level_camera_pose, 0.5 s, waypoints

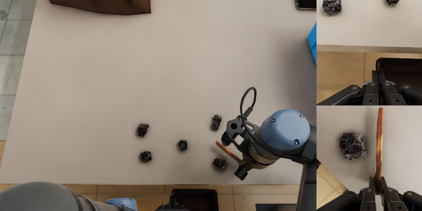R 240 824 179, 0 100 0, 66 0 75, 9. L 37 874 87, 5 71 71, 100 -7 0, 3. Camera 854, 0 92 40, 100 0 0
R560706295500600500566500575009 L509719272505571571600493500003

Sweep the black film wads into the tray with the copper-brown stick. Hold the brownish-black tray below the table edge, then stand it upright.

R550708284500600500565500576000 L509719273505571571600493500000
